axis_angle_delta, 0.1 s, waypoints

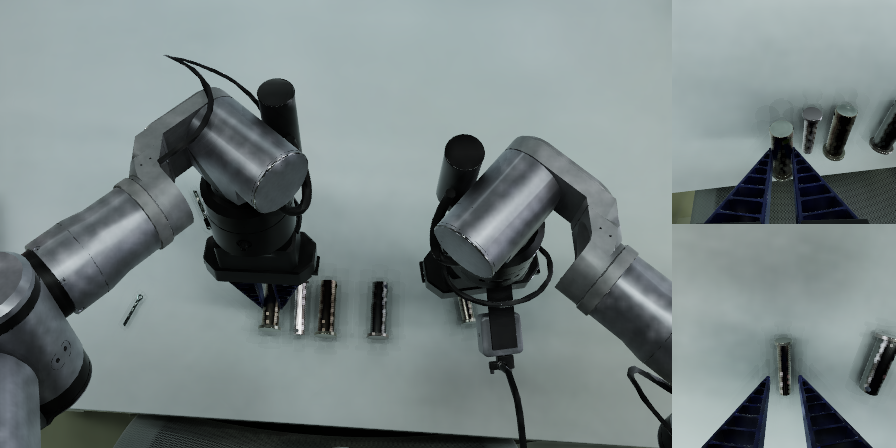R 354 -124 34, -15 -4 -99, -20 98 0, 31. L 328 101 33, -30 -8 -95, 0 -100 9, 20. Camera 141 14 1122, 25 2 -97, 6 -100 0

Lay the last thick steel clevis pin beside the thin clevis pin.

right position: -0.3 0.0 -1.2; rotation: 0.63 0.04 0.78 0.5; gripper: 3.1
left position: -0.1 -0.1 -1.3; rotation: 0.58 0.39 -0.72 0.4; gripper: 0.0
